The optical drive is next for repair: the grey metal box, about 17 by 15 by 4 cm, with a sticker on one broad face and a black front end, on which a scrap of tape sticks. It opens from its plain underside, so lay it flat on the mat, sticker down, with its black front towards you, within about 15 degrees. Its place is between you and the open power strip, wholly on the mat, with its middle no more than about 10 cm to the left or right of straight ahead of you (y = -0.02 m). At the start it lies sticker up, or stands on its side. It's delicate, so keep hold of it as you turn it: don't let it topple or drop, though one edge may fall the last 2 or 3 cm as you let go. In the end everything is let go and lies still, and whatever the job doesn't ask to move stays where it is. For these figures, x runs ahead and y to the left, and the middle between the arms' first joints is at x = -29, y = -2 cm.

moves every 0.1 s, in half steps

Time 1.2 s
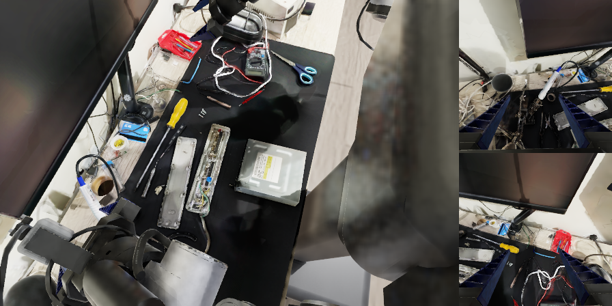C565 R476618393419559504503497600104e594590386 L436620263427559534543500590104e534614221

R515500484491502495500 L514500511499504494500
R529502468485504492500 L530502521499510489500
R541500456480506490500 L538498533498512487500e468490466
R546500447476508487500 L541500534498512486500e460486459
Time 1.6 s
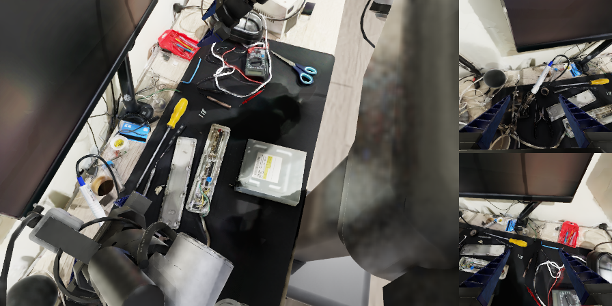C565 R483618386424565499507510599104e597589385 L442621268435566538548497588104e531613218

R533500462484506490500 L530498525497512490500
R533502462482504491500 L533498526498512487500
R543506451475506490500 L544500536498514483500e459484480
R532502465483506493500 L532498529499510489500e462482467
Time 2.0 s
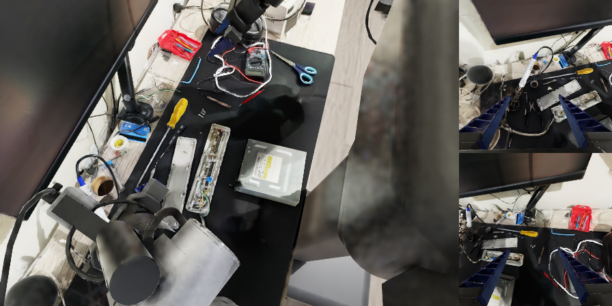C565 R491619377428569492513524596104e599589384 L450621274446572543555492583104e524611214

R535504466482506491500 L535502527497512488500
R545508454473508486500 L551506537498516481500
R546512453473508484500 L555504545499518479500e456482497
R544514457473508484500 L555508545499518479500e453478489
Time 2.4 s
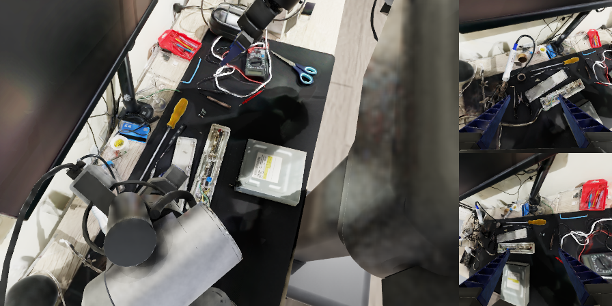C565 R499621368435574483522540589104e603590382 L461623282461579547562484577104e516608214

R544518459471510485500 L554512538495518480500
R544518463471510485500 L558512541497518479500
R548522461470510483500 L557512544499518479500e466484508
R548524461470510483500 L554514543499516479500e462480500
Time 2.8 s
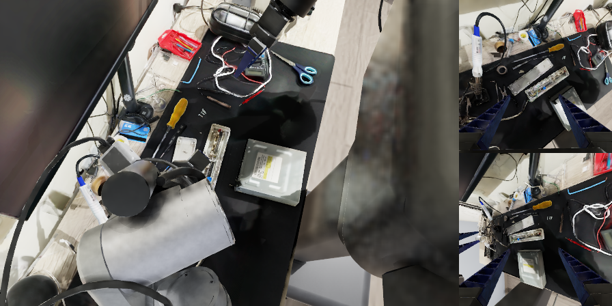C565 R509625359442576470533555576104e608590377 L473625291481585550568475569104e510605216

R552526460473510484500 L550516538498516481500
R552528460473510484500 L553516541498516481500
R534518470482506491500 L535510526498510486500e473482500
R533518471484506490500 L531510523498510487500e467476491
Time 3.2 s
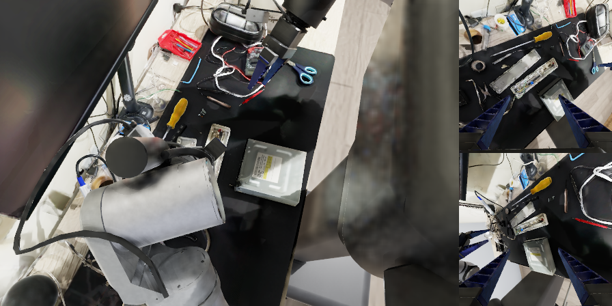C565 R518629352447575461543564564104e614591371 L482628298497587550571467562104e505603218

R544522459479506488500 L535516527496512487500
R540520463480506490500 L535514527498512487500
R539520461482506491500 L535512526498512487500e478484504
R545522454480506490500 L538516528498512486500e471478500
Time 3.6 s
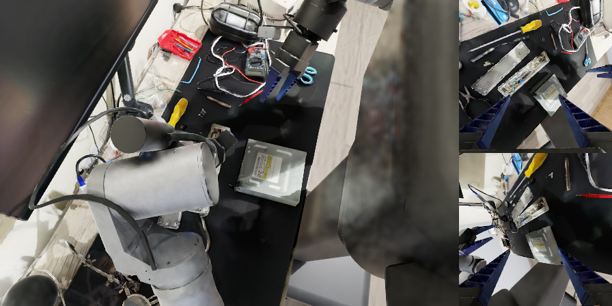C565 R526634343450573452550569553104e620590364 L490631304510587549573461556104e501601220

R545520451480506490500 L535518526498510486500
R543518451481506489500 L535518526498510486500
R543516446481506489500 L538516528498512486500e480486514
R541514442480506492500 L538516528498512486500e474480510
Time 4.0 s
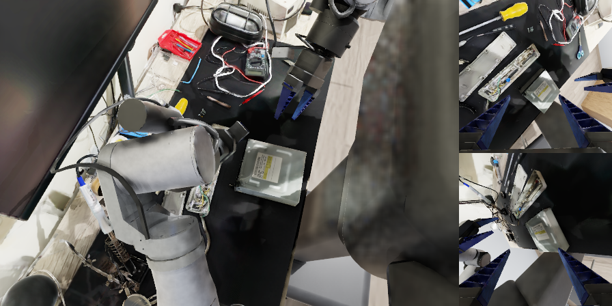C565 R534637334453570446557571542104e626589356 L498633309522586547573454551104e498599223

R540512441480506492500 L534520524498512487500
R539512439482506491500 L537520527498512487500
R534510441485504492500 L535518526498510487500
R522506463491502495500 L521512516500506491500e482486509
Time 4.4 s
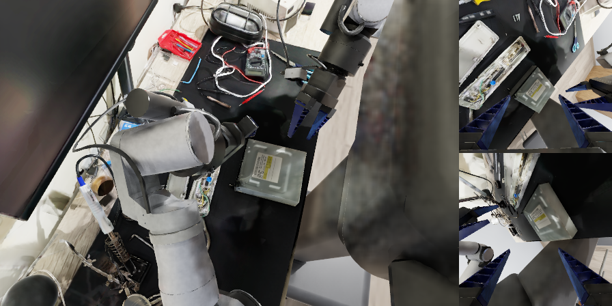C565 R543640322455565439563572530104e631586345 L505637314534583543572447545104e497598228

R517506472491502495500 L518512514498504492500e479482503
R517506470491504495500 L514512511497506495500
R517508472491504495500 L518510514499506494500
R516506477492502497500 L512508512499504494500
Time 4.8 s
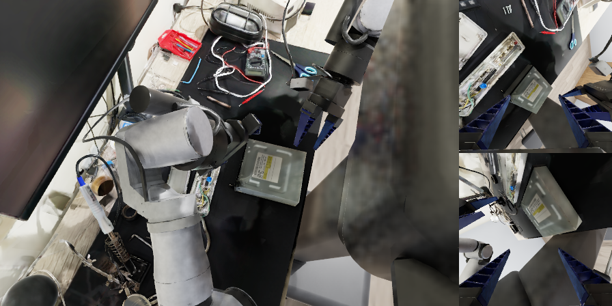C565 R546641316456562436565572525104e633584341 L509640317540582541571444543103e495596229

R512506483494502496500 L511506508
R508504485496502495500 L508504507499502498500e491492504
R507504488 L507504505499502498500e490490503
R506502490497502499500 L504506503499502498500
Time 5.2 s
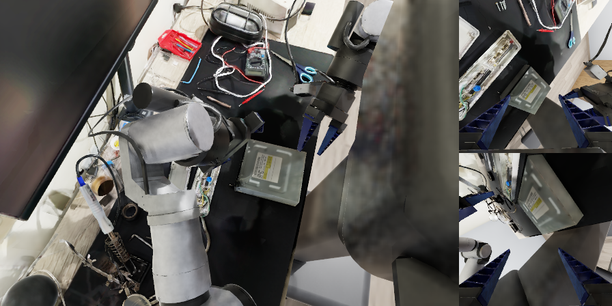C565 R548642313456562434567571522104e634583339 L510640318542581540570443542103e494596231

R506502490496502500500 L506506504
R506502488495500498500 L507504505501502497500
R506504490 L505504506
R504502494 L504502503
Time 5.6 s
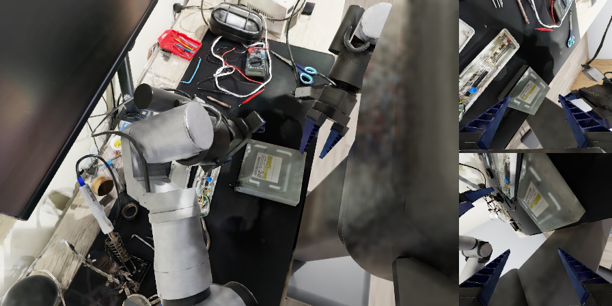C565 R549642312457560433567571520104e634583338 L511641319543581540570442542103e494596232

hold
hold
hold
R489526486 L505528506
R478550473499502498500 L512556512499502498500
